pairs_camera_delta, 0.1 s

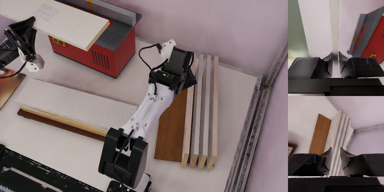R 141 -54 1078, 25 -23 94, 86 -39 -32, 26. L -337 -218 978, 75 -62 24, 16 52 84, 15. Camera 1073, 0 -58 -82

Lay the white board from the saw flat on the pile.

R: position x=+7 y=+12 z=+6 rotation rx=-5.1 ry=-3.0 rz=+8.1 grip=-1 | L: position x=+4 y=+32 z=+12 rotation rx=-10.3 ry=-3.0 rz=-5.1 grip=-15
